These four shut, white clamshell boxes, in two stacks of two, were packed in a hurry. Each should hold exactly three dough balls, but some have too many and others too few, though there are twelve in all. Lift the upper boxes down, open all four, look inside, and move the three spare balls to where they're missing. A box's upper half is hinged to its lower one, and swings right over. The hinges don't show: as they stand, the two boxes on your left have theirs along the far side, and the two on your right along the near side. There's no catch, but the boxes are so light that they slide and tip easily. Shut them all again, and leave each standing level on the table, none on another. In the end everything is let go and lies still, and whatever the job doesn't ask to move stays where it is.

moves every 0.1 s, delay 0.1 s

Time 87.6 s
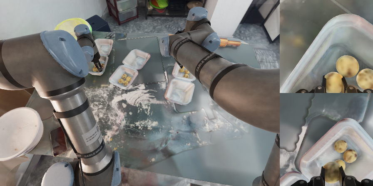C559 R553673396500600500589500545025 L420696412500600500452500588026

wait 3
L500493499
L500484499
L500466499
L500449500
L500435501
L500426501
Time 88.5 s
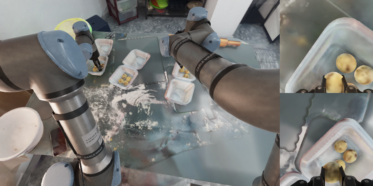C559 R553673396500600500589500545025 L420690412500600500452500588026

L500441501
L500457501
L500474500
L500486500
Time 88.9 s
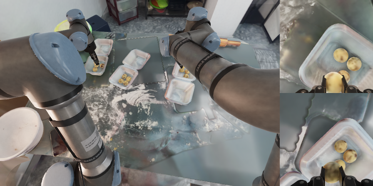C559 R553673396500600500589500545025 L420676412500600500452500588026

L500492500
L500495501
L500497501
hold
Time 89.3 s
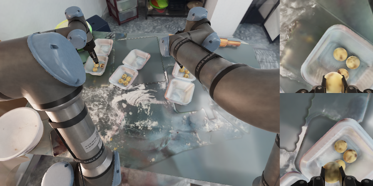C559 R553673396500600500589500545025 L420673412500600500452500588026

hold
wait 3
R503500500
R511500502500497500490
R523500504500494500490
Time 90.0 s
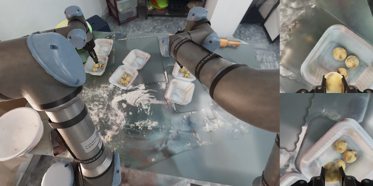C559 R553673396500600500589500545025 L420673412500600500452500588026

R539500506500491500490
R554501507500487500490
R569502507499484500490
R582502506500481500490
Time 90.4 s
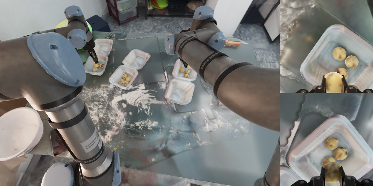C559 R561673397500600500586500551025 L420673412500600500452500588026

R593502504500479500490
R601502501500477500490
R606502497500476500490
R608502493500475500490
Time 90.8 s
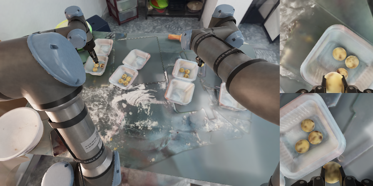C559 R582673398500600500576500565025 L420673412500600500452500588026

R608502489500475500490
R605502486500476500490
R599502484500478500490
R590502482500480500490
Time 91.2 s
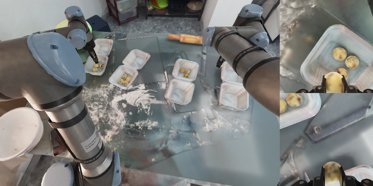C559 R608673396500600500561500579025 L420673412500600500452500588026

R578502482500482500490
R564502484500485500490
R547502487500489500490
R530502492500493500490
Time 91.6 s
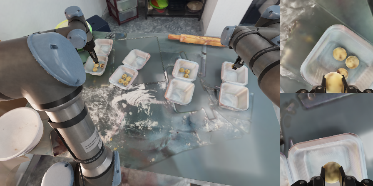C559 R627673391500600500548500588025 L420673412500600500452500588026

R517502495500496500490
R509501498
R504501499
R502501500
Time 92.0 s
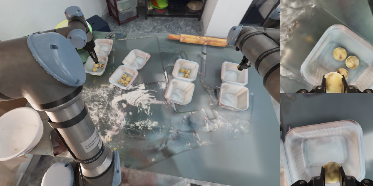C559 R633673390500600500544500590025 L420673412500600500452500588026

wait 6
R500506500
R500512499
R500517499
R500522498
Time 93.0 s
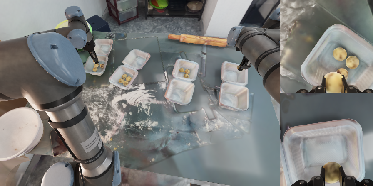C559 R633675390500600500544500590025 L420673412500600500452500588026

R500524498
R500525498
R500525498
R500525498
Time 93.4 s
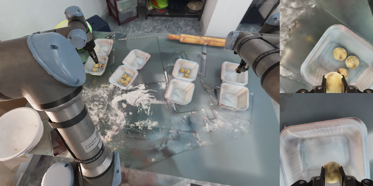C559 R633680390500600500544500590025 L420673412500600500452500588026

R500526498
R500526499
R500526499
R500526499
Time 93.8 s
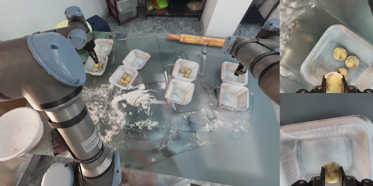C559 R633686390500600500544500590025 L420673412500600500452500588026

R500520499
R500516499
R500514499
R500510499499500500516
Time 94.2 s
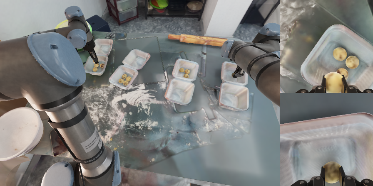C559 R633691390500600500544500590025 L420673412500600500452500588026

R500507499499500500516
R500504499499500500516
R500502499500500500516
R500501499500500500509
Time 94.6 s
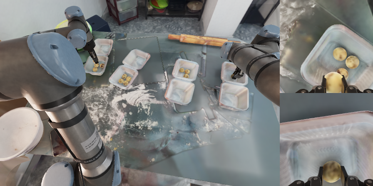C559 R633693389500600500544500590036 L420673412500600500452500588026

hold
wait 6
R500488501
R500478501
R500456501
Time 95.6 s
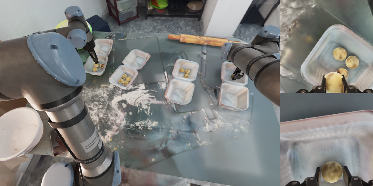C559 R633693389500600500544500590040 L420673412500600500452500588026

R500437501
R500422501
R500413500
R500431500
